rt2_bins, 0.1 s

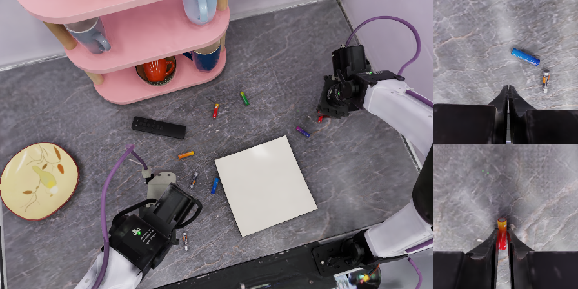R 373 -363 16, 30 -18 -94, -52 -85 0, 9. L 173 141 66, 25 8 -97, -23 -96 -14, 0. Camera 155 13 746, 27 -8 -96, -26 -97 1

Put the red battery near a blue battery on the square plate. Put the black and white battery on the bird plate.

0 128 128 135 127 127 126 255 124 122 127 123 124 130 165
